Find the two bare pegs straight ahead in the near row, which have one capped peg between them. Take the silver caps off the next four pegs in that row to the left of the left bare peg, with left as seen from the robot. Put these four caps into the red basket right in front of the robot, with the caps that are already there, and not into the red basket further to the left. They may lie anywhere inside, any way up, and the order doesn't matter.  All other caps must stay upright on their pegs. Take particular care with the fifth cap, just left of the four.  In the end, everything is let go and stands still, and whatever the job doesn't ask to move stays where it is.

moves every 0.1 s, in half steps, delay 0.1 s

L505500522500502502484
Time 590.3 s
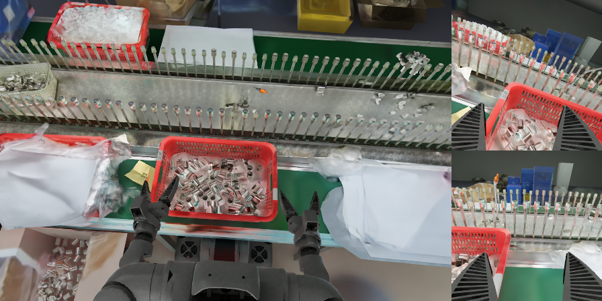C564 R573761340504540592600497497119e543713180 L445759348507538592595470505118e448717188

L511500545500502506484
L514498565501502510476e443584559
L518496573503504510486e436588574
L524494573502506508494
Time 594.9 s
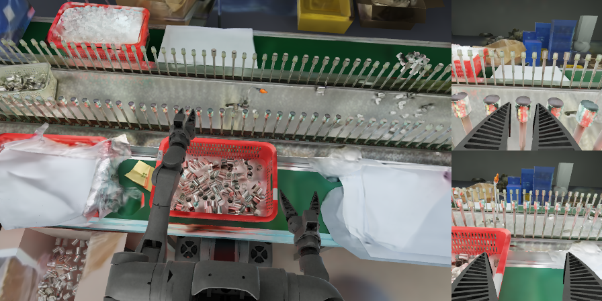C564 R573761340504540592600497497119e543713180 L463770434506538592600499494038e431753278

L500498504500500502495
L498500500500500502492
L498502500500500502492
L498502500500500502492
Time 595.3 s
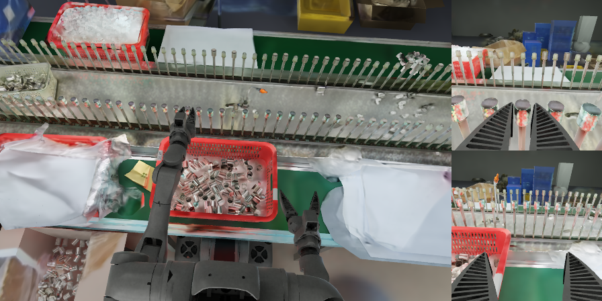C564 R573761340504540592600497497119e543713180 L463769435506538592600500494027e432753279

L498500500500500500492
L498500500500500500495
L498502500500500500495
L498498500500500500506
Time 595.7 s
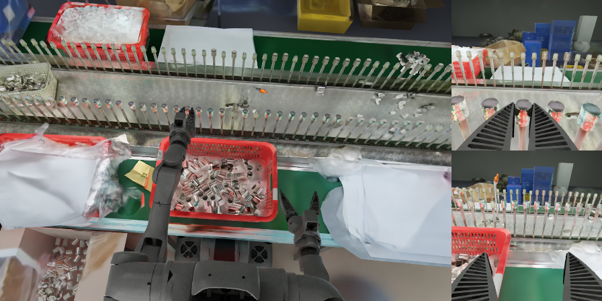C564 R573761340504540592600497497119e543713180 L463769435506538592600500494025e432753279

L500494500
L500488500
L498480500
L498468500
L500462500
L502456500
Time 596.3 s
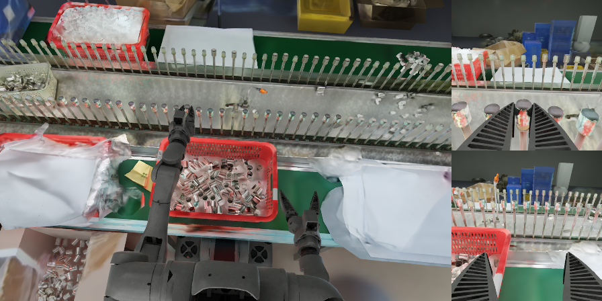C564 R573761340504540592600497497119e543713180 L463764435506538592600500494025e432752280

L502454500
L502470500
L502486500
L504498500
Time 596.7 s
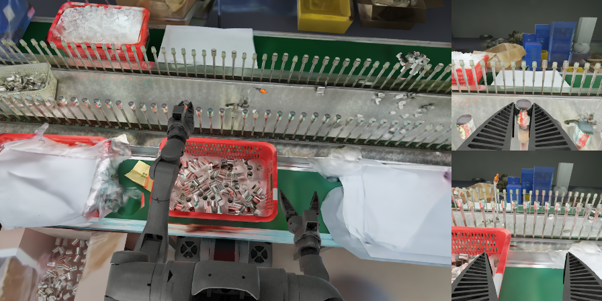C564 R573761340504540592600497497119e543713180 L463759435506537593600501494025e432752283

L504498500
hold
hold
hold
hold
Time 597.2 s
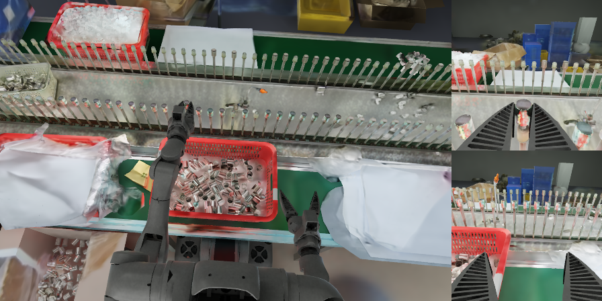C564 R573761340504540592600497497119e543713180 L463759435506538592600500494025e432752282

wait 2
L498502472
L497504444
L496522428496500500500
L496534426492502500500
